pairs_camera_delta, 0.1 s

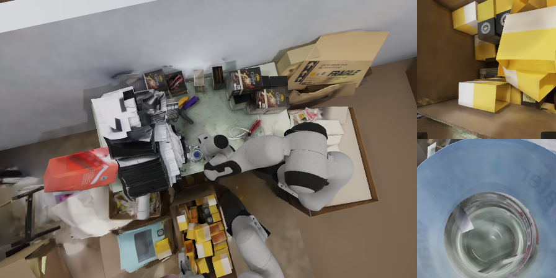R -34 81 1072, -33 25 91, -44 -89 8, 72. L -140 699 1091, -14 -48 87, 19 85 50, 78. Camera 1137, 1 -9 -100

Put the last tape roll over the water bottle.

R: position x=-2 y=+0 z=-3 rotation rx=-0.4 ry=-1.0 rz=+0.1 grip=+6 | L: position x=+0 y=+0 z=+0
